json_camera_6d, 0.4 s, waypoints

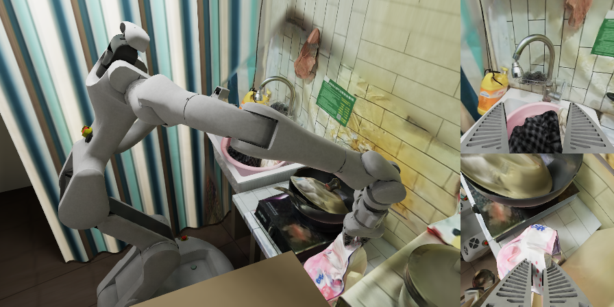R 375 282 1019, 4 65 76, 99 7 -11, 19. L 67 -200 1560, 71 -2 70, 64 43 -64, 119. Base. Camera 1021, 0 -83 -56
{"right": {"position": [0.375, 0.282, 1.019], "rotation": [0.119, -0.754, 0.646, 0.992, 0.065, -0.106], "gripper": 0.019}, "left": {"position": [0.067, -0.200, 1.560], "rotation": [0.291, -0.901, -0.322, 0.638, 0.434, -0.637], "gripper": 0.119}, "base": [0.000, 0.000, 0.000]}

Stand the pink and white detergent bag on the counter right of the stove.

{"right": {"position": [0.374, 0.284, 1.021], "rotation": [0.118, -0.753, 0.647, 0.992, 0.066, -0.104], "gripper": 0.000}, "left": {"position": [0.067, -0.200, 1.560], "rotation": [0.290, -0.901, -0.323, 0.637, 0.434, -0.638], "gripper": 0.119}, "base": [0.000, 0.000, 0.001]}
